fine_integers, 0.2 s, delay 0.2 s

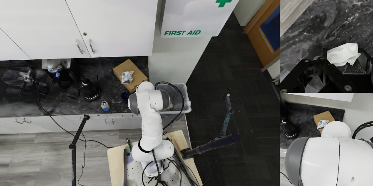R 485 -56 13, 8 -3 -100, 83 56 5, 57. Camera -60 96 1356, 43 -11 -90, -25 -97 0
48488,-5634,1256,14405,26953,246,5719

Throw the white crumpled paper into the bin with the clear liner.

47896,-6072,7480,14409,26953,254,1649
